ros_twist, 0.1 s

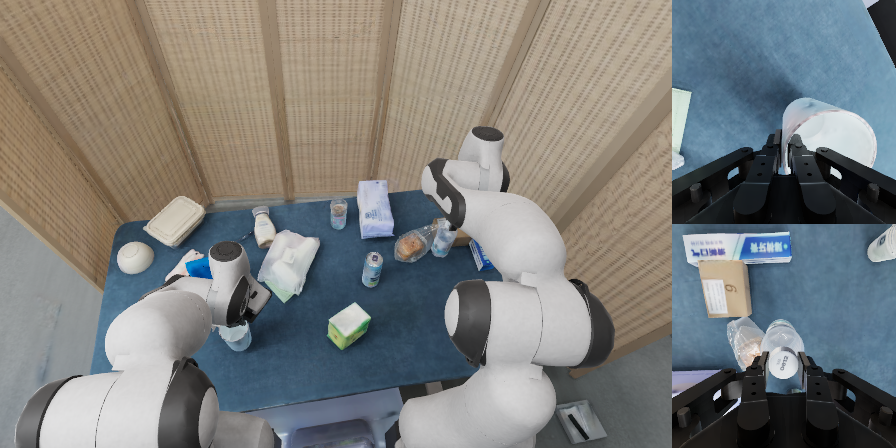R 538 -363 271, -3 -1 -100, -100 1 3, 28. L 327 248 124, -9 6 -99, -85 51 11, 5. Camera -92 18 1185, 57 -4 -82, -5 -100 1

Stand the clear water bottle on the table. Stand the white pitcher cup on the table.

right_twist: {linear: {x: -0.268, y: -0.015, z: -0.082}, angular: {x: 0.00, y: 0.00, z: 0.00}}
right_gripper: {position: 0.000}
left_twist: {linear: {x: -0.021, y: -0.140, z: -0.053}, angular: {x: 0.00, y: 0.02, z: -0.15}}
left_gripper: {position: 0.000}
